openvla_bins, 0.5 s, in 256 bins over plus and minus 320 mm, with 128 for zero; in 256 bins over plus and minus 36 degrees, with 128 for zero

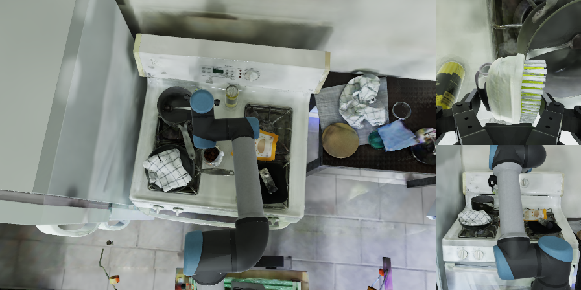R -64 -183 1318, -5 -15 99, -99 -15 -7, 63. Camera 1597, 0 -21 -98

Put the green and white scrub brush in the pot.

78 126 135 134 126 122 131
